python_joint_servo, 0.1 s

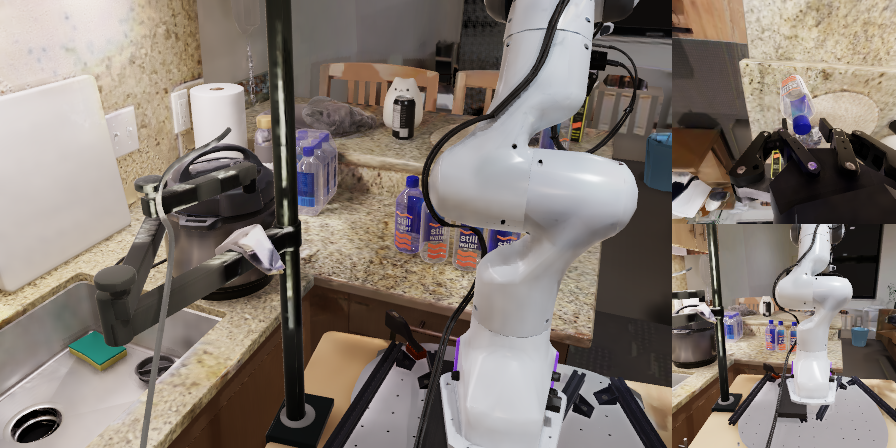R joints -4 29 -5 -83 6 129 -4, 770 -93 451, 29 -3 -96, 8 100 0, 55. Camera -768 47 823, 87 24 -43, 27 -96 0
arm.servo_j([-0.067, 0.513, -0.081, -1.453, 0.109, 2.257, -0.072])
arm.gripper.move(0.055)

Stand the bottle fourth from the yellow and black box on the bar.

arm.servo_j([-0.047, 0.421, -0.085, -1.521, 0.094, 2.235, -0.050])
